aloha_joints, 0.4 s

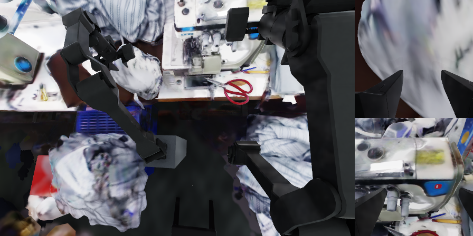R joints 1 70 74 -43 -1 1, 355 -153 285, 77 2 -63, 1 -100 -2, 86. L joints 27 127 107 -72 0 8, 375 351 55, -2 -2 -100, 32 -95 1, 44. Camera 35 2 615, 18 13 -97, 4 -99 -13
[0.474, 2.225, 1.868, -1.249, 0.009, 0.147, 0.51, 0.018, 1.215, 1.289, -0.758, -0.009, 0.014, 1.00]

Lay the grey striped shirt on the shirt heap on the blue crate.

[0.475, 2.225, 1.842, -1.222, 0.009, 0.139, 0.52, 0.018, 1.215, 1.289, -0.758, -0.009, 0.014, 1.00]
